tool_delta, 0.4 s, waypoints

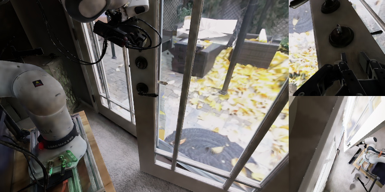R -37 191 626, 21 82 53, -76 -21 62, 30. Camera 564, -2 58 81, 100 3 0

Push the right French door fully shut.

R405517570510499482501
